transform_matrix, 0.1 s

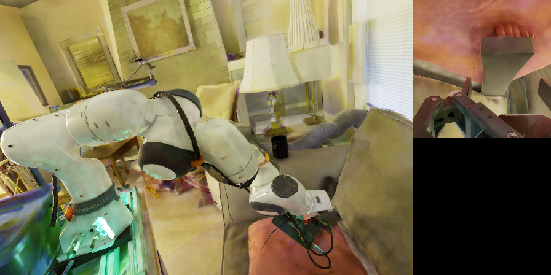R 665 -169 147, 49 21 -85, -18 97 14, 81. Camera 190 -641 801, 28 90 -33, 90 -37 -24
matrix: -0.854 -0.176 0.490 0.665 -0.081 0.975 0.209 -0.169 -0.514 0.139 -0.847 0.147; gripper: 0.081

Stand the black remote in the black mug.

matrix: -0.849 -0.170 0.501 0.679 -0.073 0.976 0.207 -0.167 -0.524 0.139 -0.840 0.125; gripper: 0.080
